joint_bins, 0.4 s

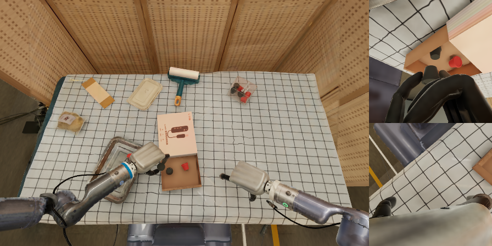R joints 41 -57 -1 -99 -116 37 10, 279 -212 101, -34 12 -93, 61 78 -12, 106, tips -3 66 143, -4 161 140, -23 81 103, -33 82 79, -50 83 72. L joints -60 -79 3 -99 61 46 23, 345 73 88, -36 -50 -79, 81 -58 0, 26, tips 15 94 116, 38 117 140, 35 78 87, 45 82 70, 57 85 57. Camera 265 -19 748, 37 1 -93, 2 -100 0

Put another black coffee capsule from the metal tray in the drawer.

128 128 128 128 128 128 128 255 128 128 128 128 128 128 128 128 128 128 128 128 128 128 128 109 116 124 132 125 118 133 26 128 128 128 128 128 128 128 128 128 128 128 128 128 128 128
